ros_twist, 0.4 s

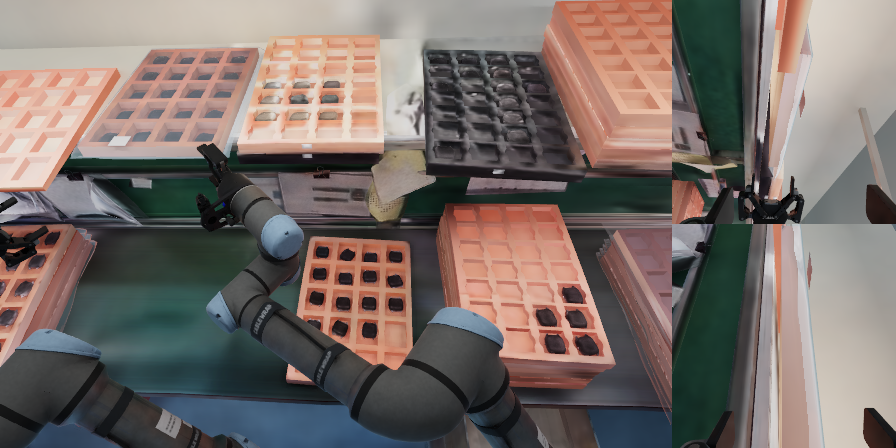R 696 360 523, 73 68 -1, 1 0 100, 87. L 543 698 516, 72 -69 8, 2 14 99, 88. Camera -4 1 1138, 64 7 -76, 5 -100 -5

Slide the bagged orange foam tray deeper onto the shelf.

right_twist: {linear: {x: -0.034, y: -0.031, z: 0.048}, angular: {x: 0.00, y: 0.00, z: 0.00}}
right_gripper: {position: 0.087}
left_twist: {linear: {x: 0.000, y: 0.000, z: 0.000}, angular: {x: 0.00, y: 0.00, z: 0.00}}
left_gripper: {position: 0.088}
